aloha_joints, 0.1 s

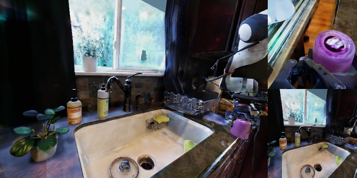R joints -7 33 -46 -126 33 87 -7, 237 -187 41, -26 81 -53, 96 30 -1, 68. Camera 122 604 324, 81 -54 -20, -54 -84 7
[-0.125, 0.578, -0.801, -2.208, 0.571, 1.521, -0.114, 0.77]

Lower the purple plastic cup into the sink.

[-0.114, 0.562, -0.806, -2.239, 0.577, 1.558, -0.129, 0.31]
